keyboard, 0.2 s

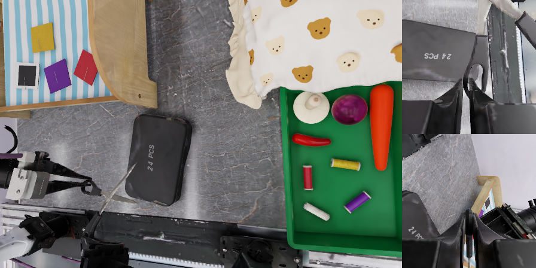R -348 401 -214, -90 42 -12, -44 -86 26, 10. L -392 446 -101, 76 61 -20, -6 -24 -97, 7. Camera 675, -29 96 0, 96 29 0

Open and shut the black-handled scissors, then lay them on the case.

R> x9 L> x7
